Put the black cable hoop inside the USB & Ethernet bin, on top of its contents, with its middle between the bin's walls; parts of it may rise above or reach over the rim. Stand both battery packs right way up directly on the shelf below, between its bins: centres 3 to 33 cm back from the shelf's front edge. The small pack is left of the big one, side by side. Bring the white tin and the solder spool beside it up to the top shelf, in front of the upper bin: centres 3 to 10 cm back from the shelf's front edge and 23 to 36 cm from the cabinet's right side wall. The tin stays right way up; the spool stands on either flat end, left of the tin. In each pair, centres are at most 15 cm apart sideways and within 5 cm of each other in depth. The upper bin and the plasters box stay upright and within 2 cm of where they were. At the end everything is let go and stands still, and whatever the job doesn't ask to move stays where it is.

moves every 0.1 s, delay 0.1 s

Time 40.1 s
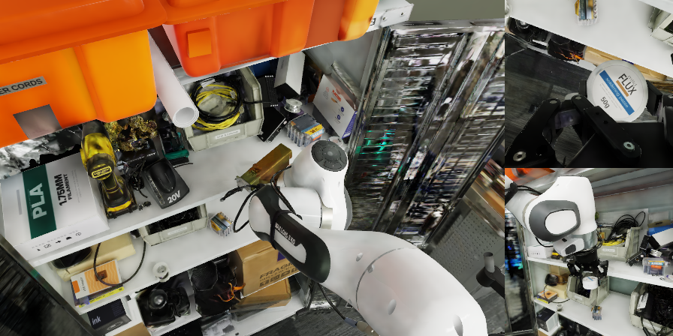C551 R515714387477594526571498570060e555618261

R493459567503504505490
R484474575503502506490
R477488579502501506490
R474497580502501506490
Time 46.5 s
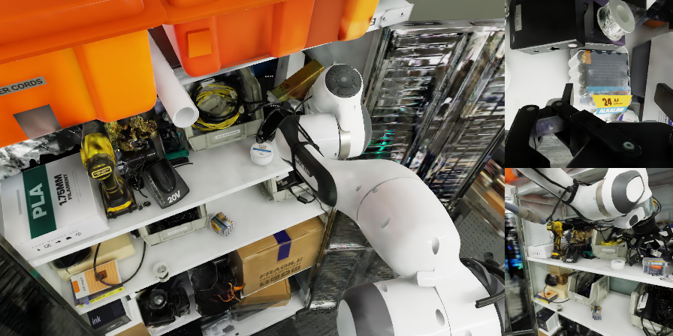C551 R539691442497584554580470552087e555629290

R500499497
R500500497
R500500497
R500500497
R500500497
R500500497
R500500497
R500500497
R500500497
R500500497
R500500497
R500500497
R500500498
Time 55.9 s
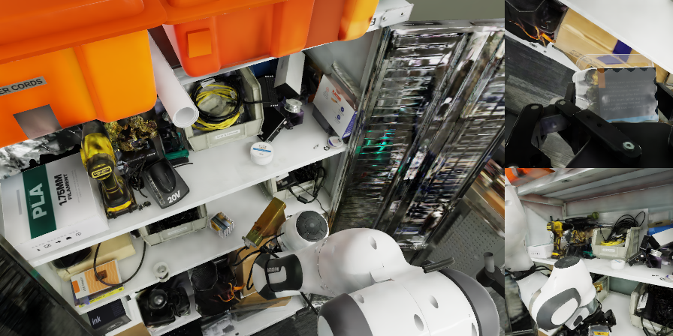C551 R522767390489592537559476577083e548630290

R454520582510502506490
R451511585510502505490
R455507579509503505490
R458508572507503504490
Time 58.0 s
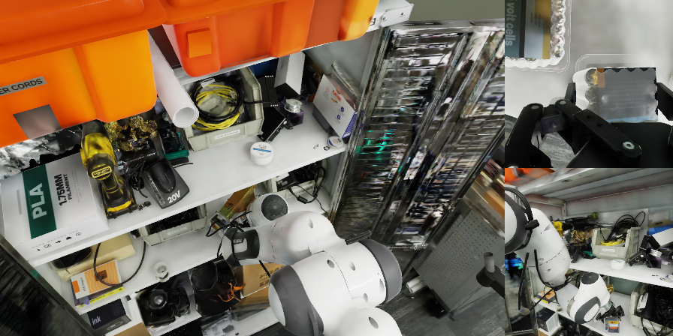C551 R501784424484587546562473573083e535659314

R500498500
R500498499
R500499498
R500499498499500500514
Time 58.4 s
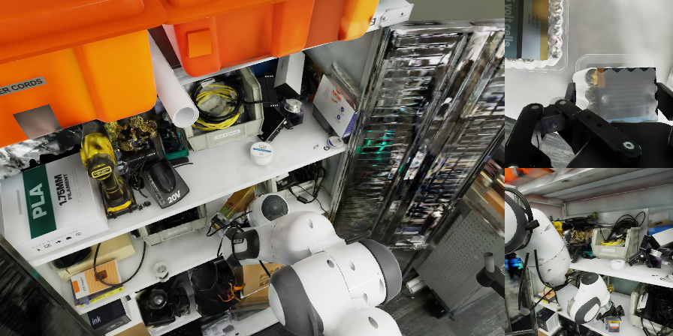C551 R501784425484587547562472573083e535659314

R500499498499500500505
R500499498499500500505
R501500497
R502504494
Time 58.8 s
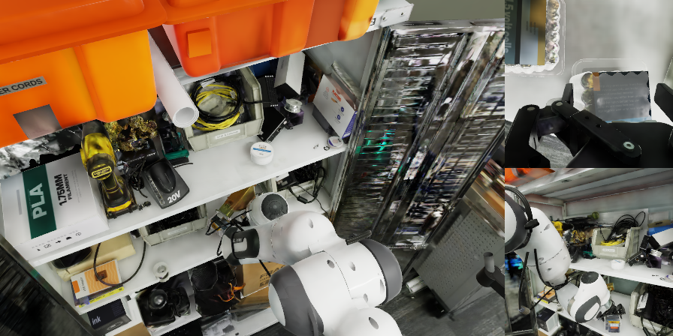C551 R501782426484586548563471573087e535658314

R502507493
R502507493
R502506494
R501504496
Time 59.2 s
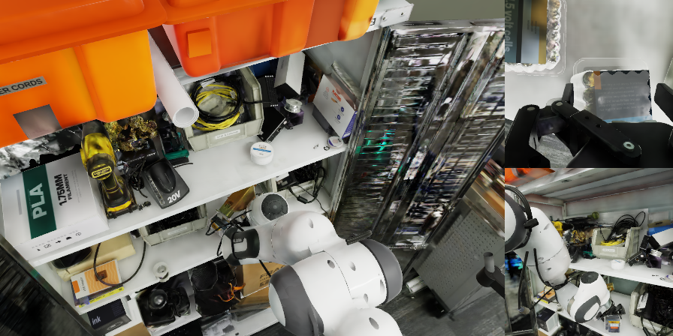C551 R501783425484587547562472573087e535658314

R501502498
hold
hold
hold
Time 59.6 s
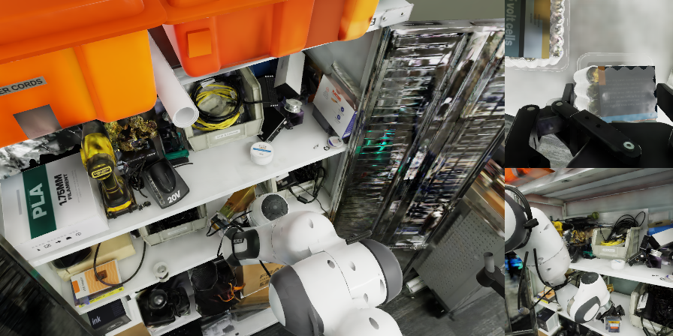C551 R501784424484587546562472573087e535658314

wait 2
R500497500
R501495498
R502490496
R503486492
R504480487
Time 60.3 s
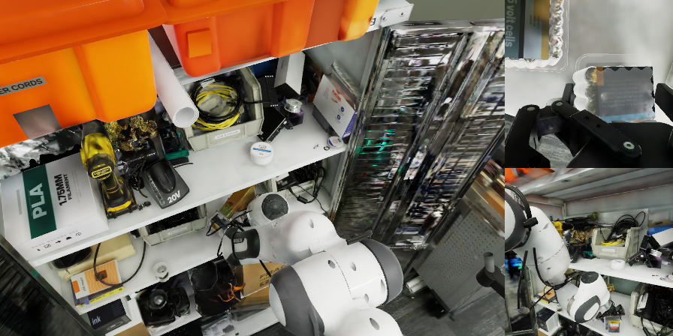C551 R501783424484587546562472573087e535657313

R504476482
R503474470498498502500
R500474460497497503500
R493477446495494506500
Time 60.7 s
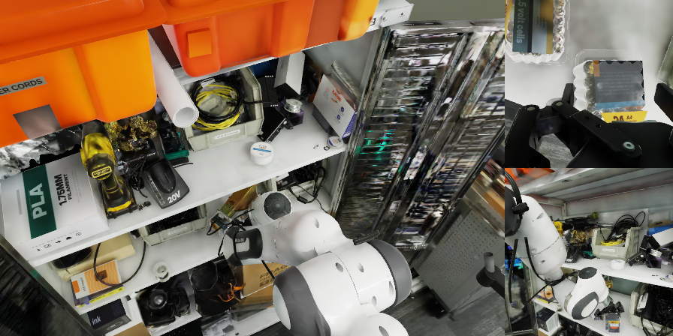C551 R502777421484587546563473573087e537652310

R487479436494491507500
R477482432494489507500
R469485432494489507500
R454489438495491506494
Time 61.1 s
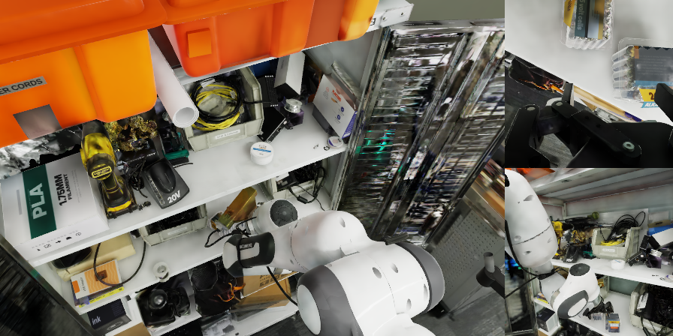C551 R497773404474589538560483579087e544643305

R443493445495492505494
R435495452495494504492
R430497456495496503500e468496486
R428498462495497503495e464500488
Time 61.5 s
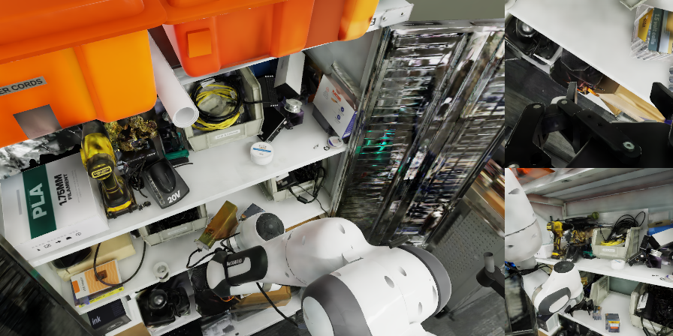C551 R480772387467589530553491584079e544639301

R428499467495497503500
R431500478496496503500
R434503487497496502500
R442507496497496502500
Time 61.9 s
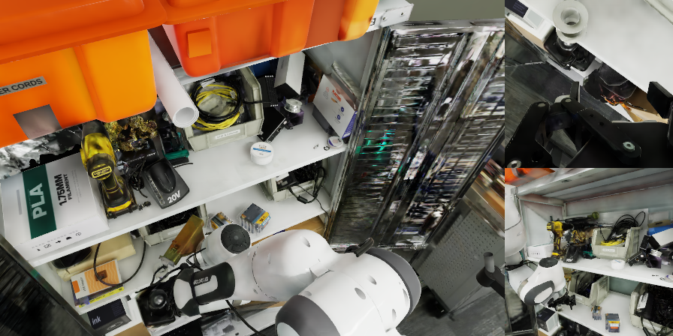C551 R458771374464590523548497588075e534639297

R447511501498496502500
R458512505499497502500
R468511508
R480509510
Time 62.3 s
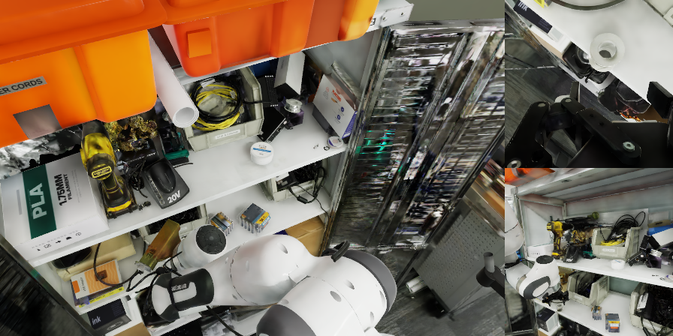C551 R444772370461590519543500590075e528642297

R488507510
R492505510
R494504509
R494503508
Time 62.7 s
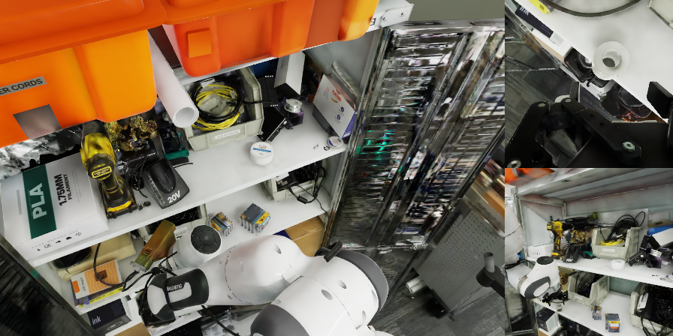C551 R442773371461590519543500590075e526644298

R494503507
R494504506
R496503504
R497502502
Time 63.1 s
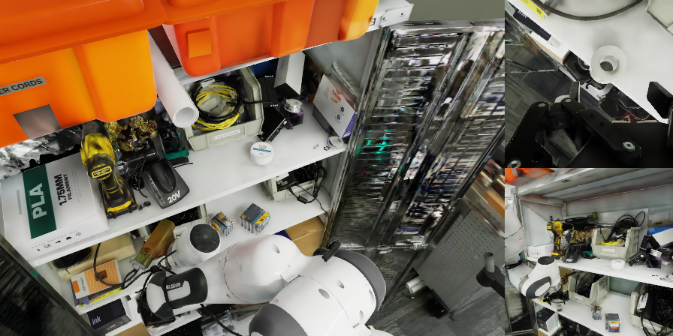C551 R441774372461590519544500590075e525645299

hold
hold
hold
hold
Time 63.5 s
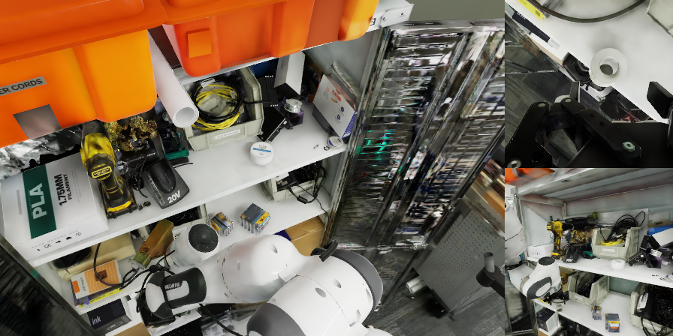C551 R440774373461590519544500590075e525645299

R502499499
R502499499
hold
hold
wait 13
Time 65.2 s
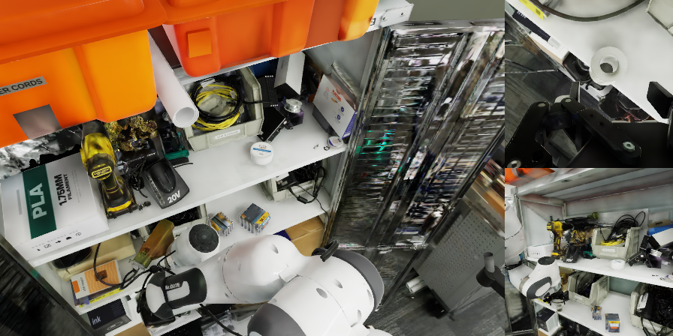C551 R440774373461590519544500590075e525645299

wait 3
R497503502
R494506503
R489513505
R483520508
R477528512
R472534516
R473535516
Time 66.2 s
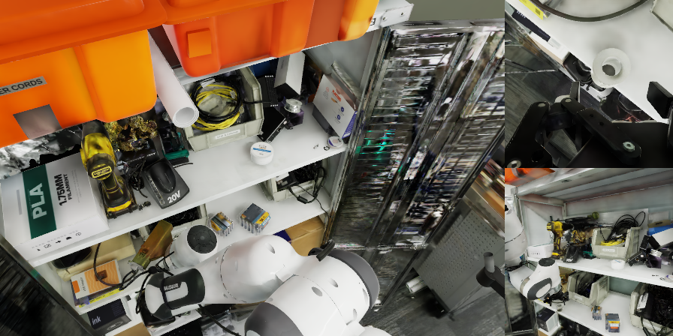C551 R439777373461590519543500590075e523648300

R475533516
R480527514
R484521513
R487514511
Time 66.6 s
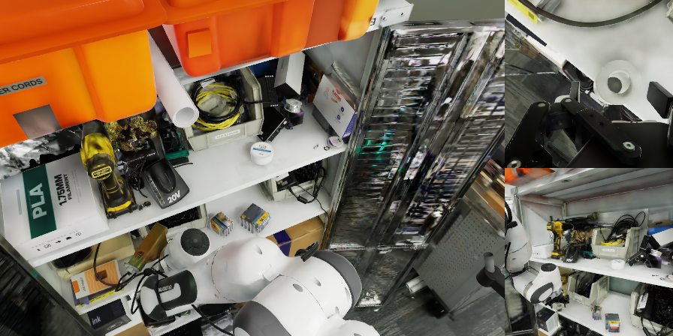C551 R434784375461590518543500590075e519654303

R490510509
R491507507
R492507506
R493507505
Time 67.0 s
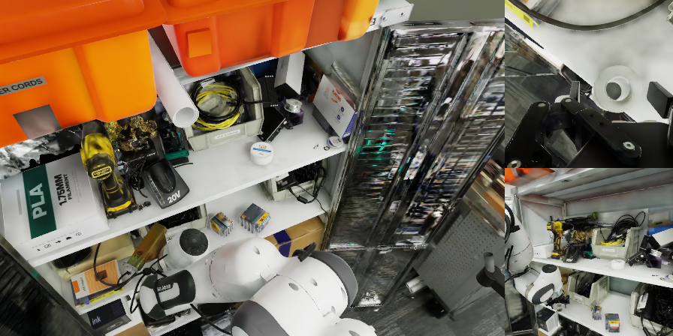C551 R433785376461590519543500590075e518656304

R493507505
R494507504500500500460
R495505503500500500460
R497503502500500500460
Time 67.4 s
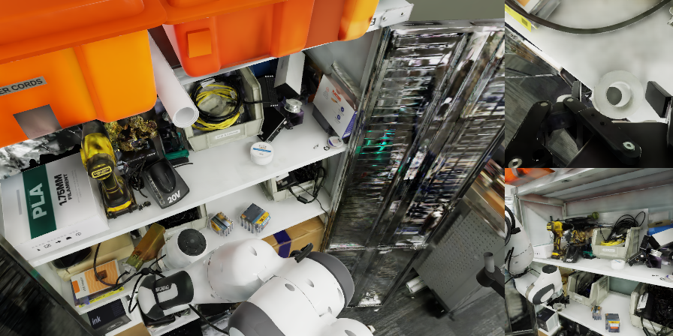C551 R432787377461590519543500590068e517657304

R499501502500500500460
R500499501500500500460
R501499499499500500460
R501499499499500500460
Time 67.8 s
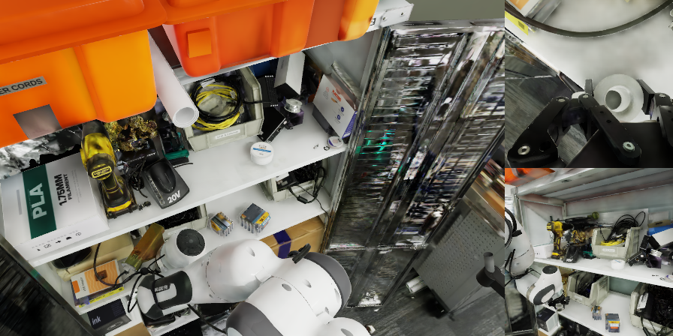C551 R431787378460590520544500590049e517659305

R501499499499500500460
R501499499
R501499499
R501499499
R501499499
R501499499
R501499499
R501499499
R501499498
R501499498
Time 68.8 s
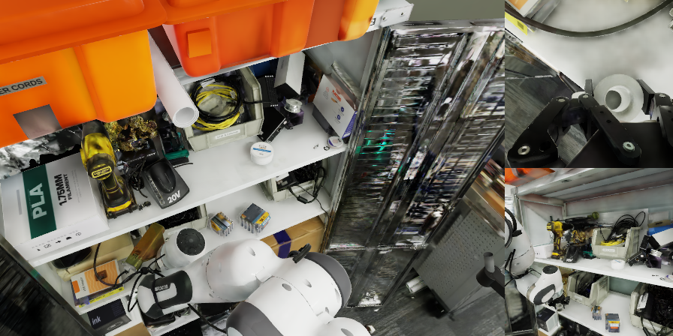C551 R431787378461590519544500590049e517659305

R501499498
R501499498
R500499498
R500499498
R500499498
R500499498
R500499498
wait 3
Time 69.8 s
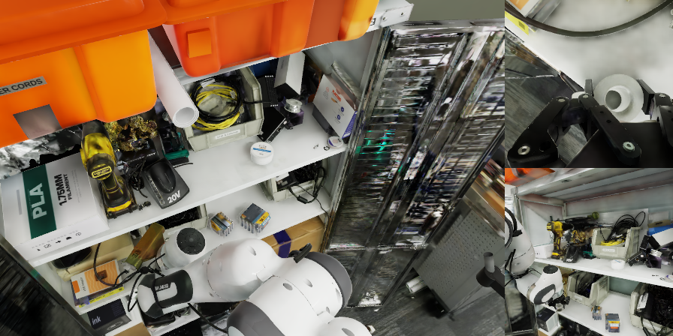C551 R431787377460590519544501590049e517659305

hold
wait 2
R501496500
R502494500
R506488495
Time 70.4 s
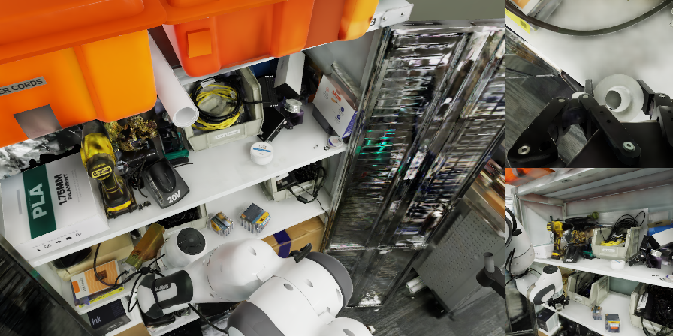C551 R431787377461590519544501590049e517658305

R511484490
R521478478
R531474469
R544469461
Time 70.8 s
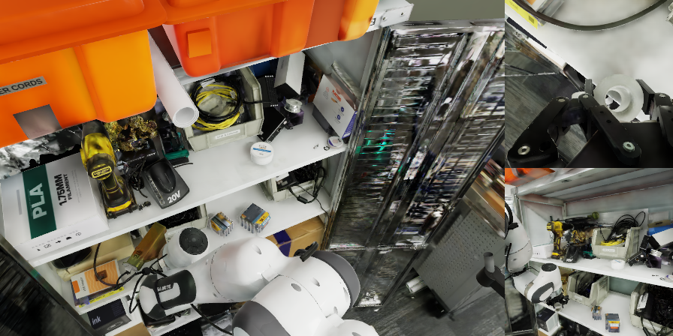C551 R434783374461590518543501590049e520653303

R554466457501501499490
R562458463501502497490
R565451471501502496490
R565441484500504495490
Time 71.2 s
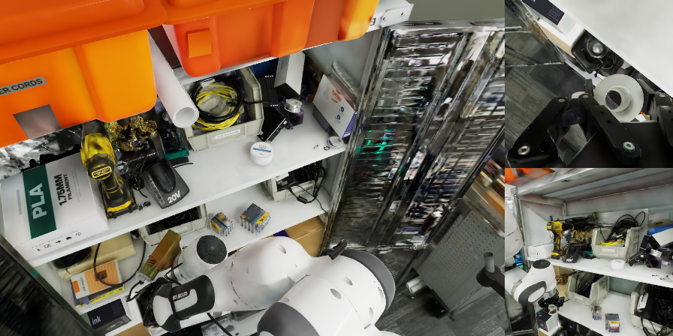C551 R448775363462591517545502590049e530640296

R564435492499504494490
R562430499498505494490
R560427505497506494490
R556426512498507495490
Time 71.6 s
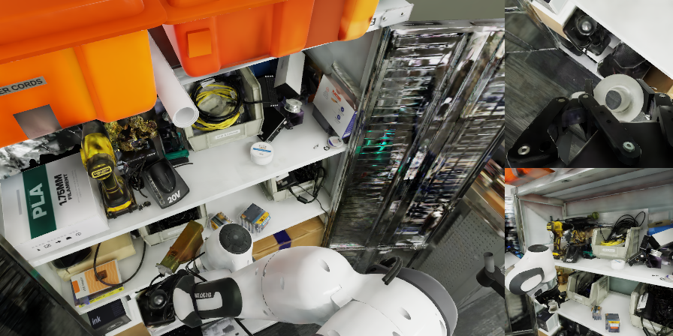C551 R466757361468593517547501588049e540627281

R552426518499507496490
R546426525500507498490
R541427531501506500490
R536426537501506502490
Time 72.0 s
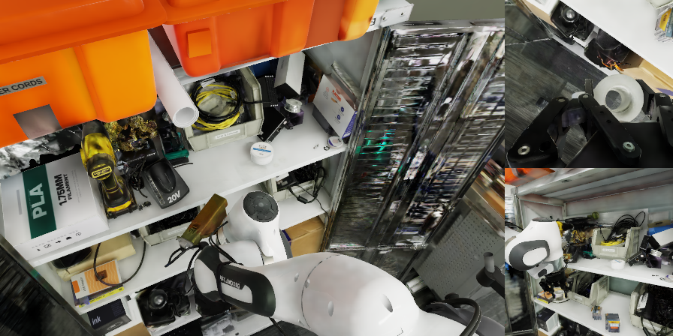C551 R482736366473595517553500585049e549619266

R533426542502505502490
R530429547502504503490
R527432550502503503490
R517444557502502503490
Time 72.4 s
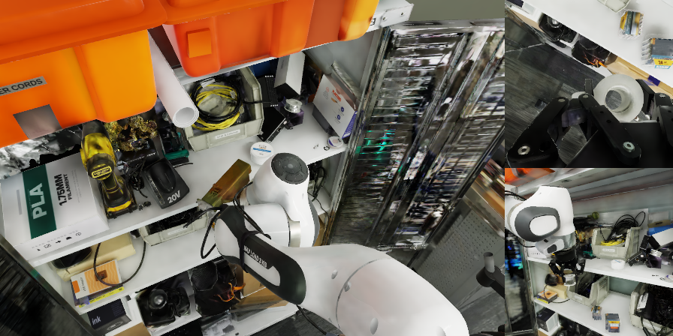C551 R494715375472594520558500581049e554617259

R508455564503501503490
R494472573503500504490
R484487582503499505490
R477501586503498505490
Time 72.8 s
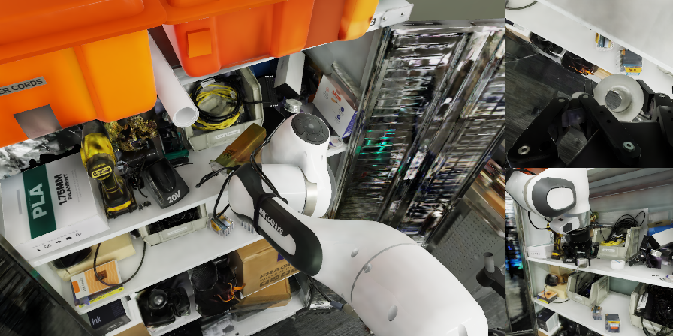C551 R498701389470592524561499579049e554618263

R473509587502498505490
R473514579502498504490
R474516570502499504490
R479516555502499503490
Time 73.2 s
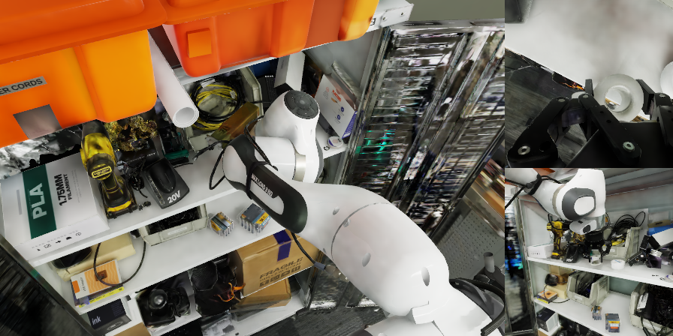C551 R493703407467591525561500580049e551623278

R482514543502499502490
R485510532
R488507524
R489503519502498501490
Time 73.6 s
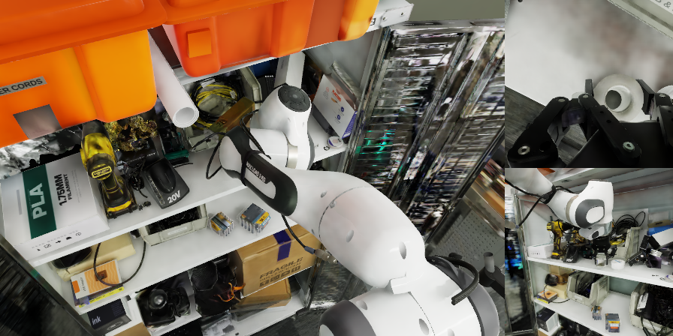C551 R491707416466591525561501579049e549628287

R491501517502498501490
R491500516
R491500515e491507510
R492501514
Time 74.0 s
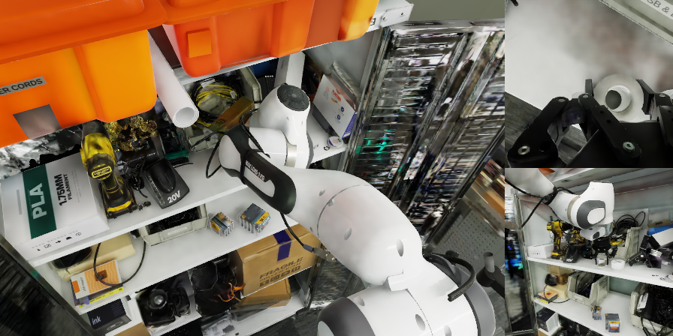C551 R490707417466591525560501580049e548629289

R492501514
R492501512
R495501509
R498500506
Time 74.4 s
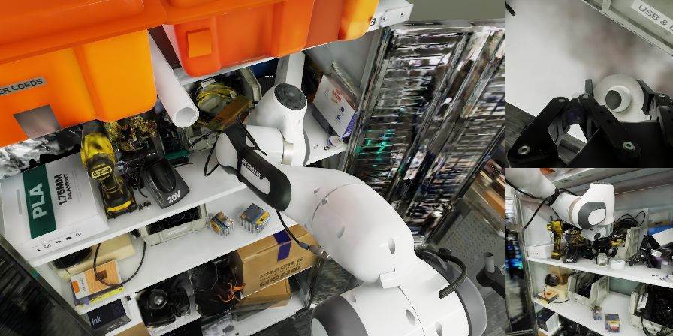C551 R488708419465590526559500580049e547630290

R500499502
hold
R501499498
R501499497
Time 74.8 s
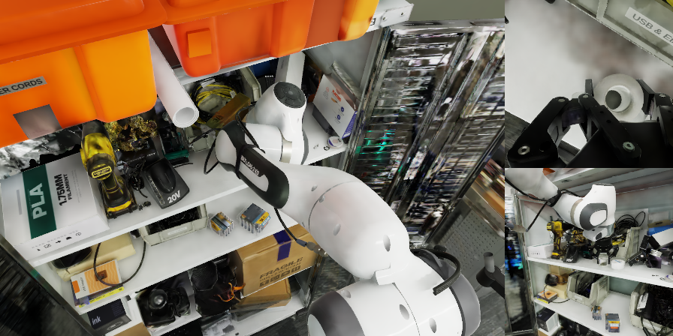C551 R488708421465590526559500581049e546631291

R501499497
R501499497
R501499498
R501499498
R501499498
R501499498
R501499498
R501499498
R501499498
R501500498
R501501498
R501501498
R501501498500501500514
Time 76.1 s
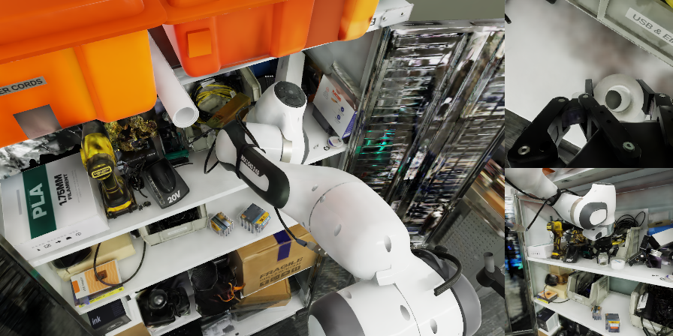C551 R488708420465590526559500581049e546631291

R500501499500501500514
R500500500500501500514
R500500500501501500509
hold
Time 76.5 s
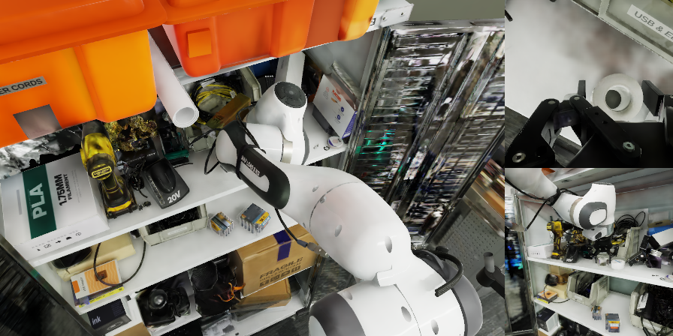C551 R488708420465590526559500581063e546630291

hold
R499501502
R499501503
R499500503
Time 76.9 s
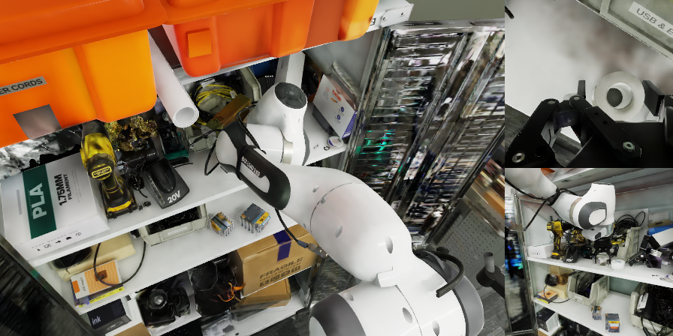C551 R488708419465590525559500581063e546630290

R499500502
hold
R500498501
R501496500
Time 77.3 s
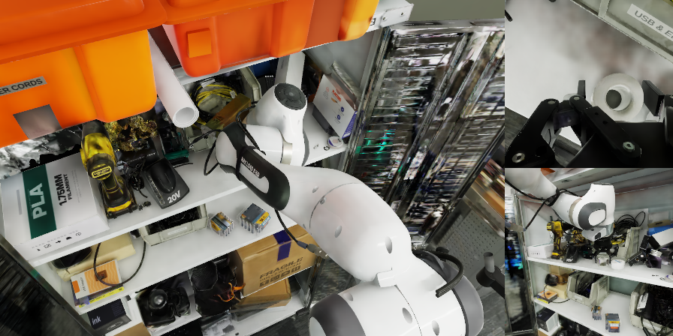C551 R488708420465590526560500580063e546630290

R504490498
R506484496
R512476491
R516472486499500501500
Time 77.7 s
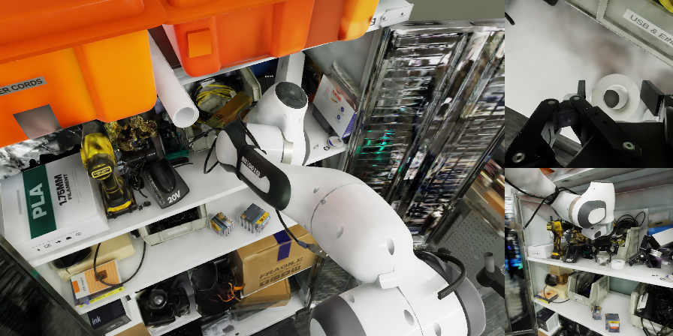C551 R489705420465589528560499580063e547629289

R523471476499500501500
R528471468499500502500
R533472460500500503500
R536474454500499504500
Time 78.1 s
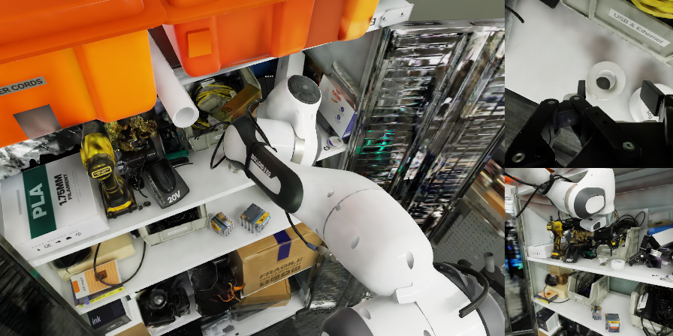C551 R494696417464588530562498578063e549625283

R535477454501499503500
R532481457501498503500
R524486465501498502500
R517491473501498502500
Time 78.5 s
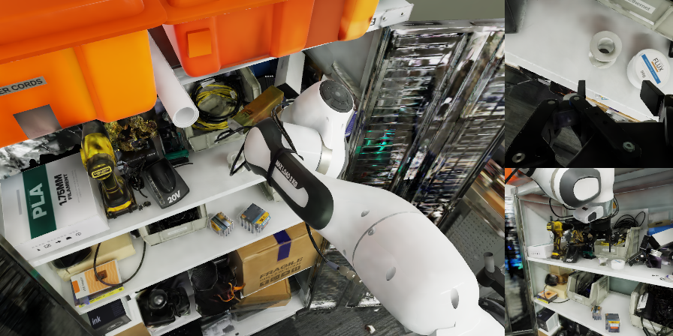C551 R503689406461586532564500577063e554620270

R510496483
R505499490500497500500
R503501496500497500500
R501501499501497500500
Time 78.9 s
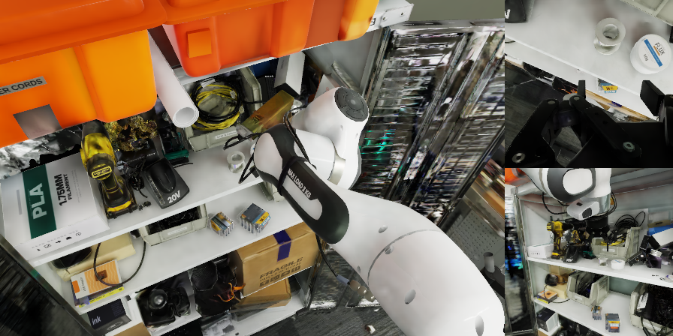C551 R507687401460586533565501576063e556618264

R501500500501497500500
R501499500501497500500
R501499501
hold
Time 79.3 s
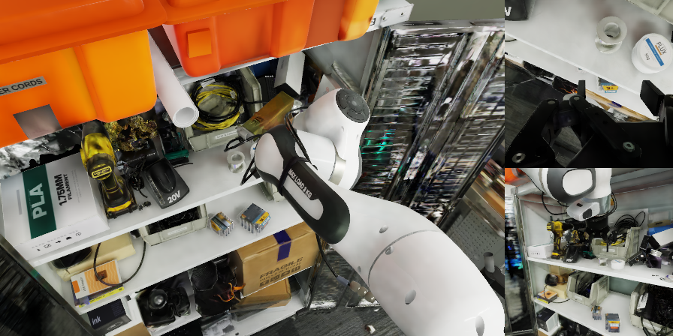C551 R507687401460586533564500577063e556618264

hold
hold
R498499499
hold
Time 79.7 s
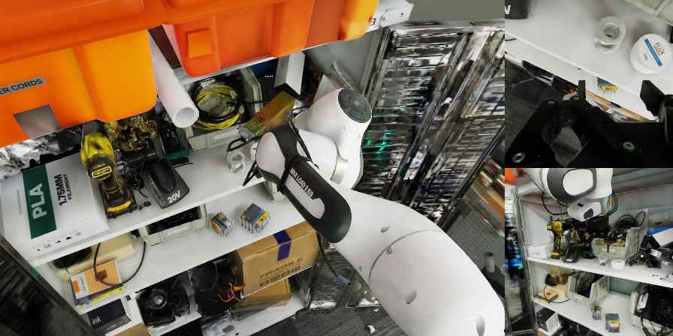C551 R507687401460585533563500578063e556618264

hold
hold
hold
hold
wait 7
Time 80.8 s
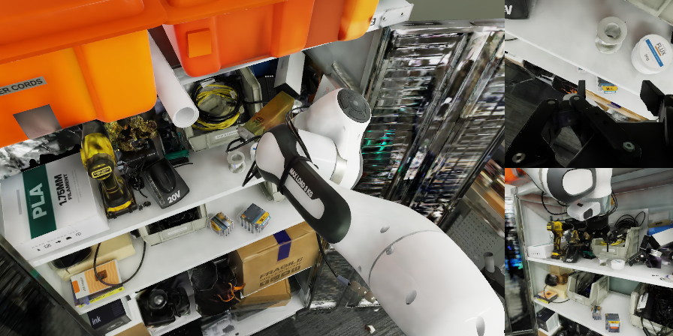C551 R507687401459585532562500578063e556618264

hold
hold
hold
